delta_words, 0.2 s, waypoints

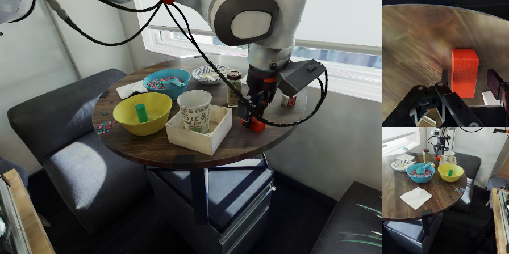R 131 356 490, -10 99 10, -73 -1 -68, 55. Camera 383, -7 59 80, 99 11 0

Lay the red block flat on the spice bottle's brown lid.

R right 4 down 5 away 3 tipaway 0 close 4
